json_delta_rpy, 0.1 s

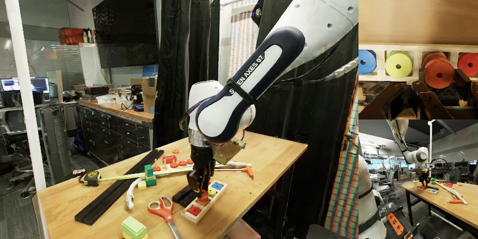R 462 71 51, 1 0 -100, -14 99 0, 35. Camera 133 473 423, 70 -66 -25, -69 -72 -3

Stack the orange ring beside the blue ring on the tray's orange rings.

{"arm": {"position": {"x": -0.4, "y": 0.3, "z": -1.5}, "grip": 0.00}}
